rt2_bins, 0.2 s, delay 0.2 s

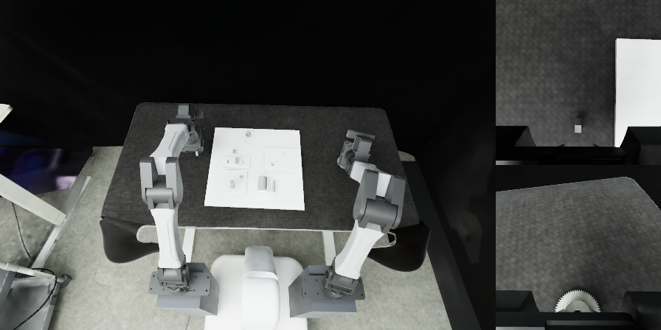R 482 -368 24, 74 -18 -64, -23 -97 0, 30. L 493 255 50, 42 0 -91, 1 -100 0, 36. Camera -122 18 969, 52 2 -85, 3 -100 -1

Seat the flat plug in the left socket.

0 131 146 133 128 129 139 187 128 128 128 128 128 128 132
